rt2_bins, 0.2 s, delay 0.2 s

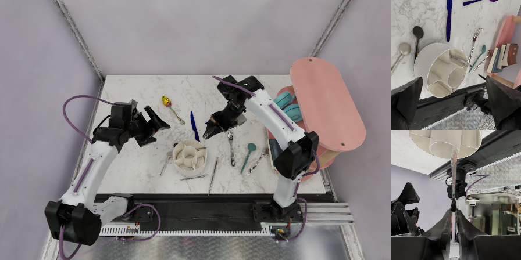R 238 -17 249, -22 47 -85, -81 -57 -10, 8. L 273 171 213, 56 -48 -68, 26 -68 69, 86. Camera -144 24 956, 50 1 -87, 0 -100 -1

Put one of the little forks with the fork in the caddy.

0 139 130 111 129 135 124 255 128 128 128 128 128 128 1
